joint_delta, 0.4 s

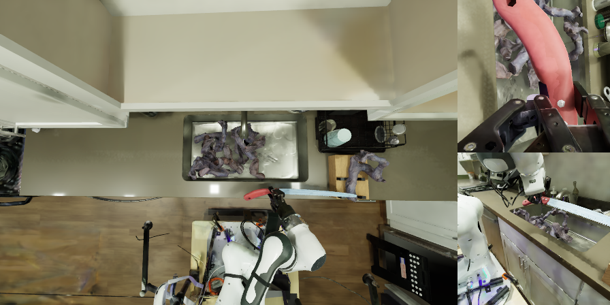R joints -29 -59 -10 -164 38 119 32, 336 -90 203, 60 38 -71, 77 0 64, 30. Camera 420 54 1150, 9 6 -99, 5 -100 -6

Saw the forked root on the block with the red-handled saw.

R508560632566463404685470
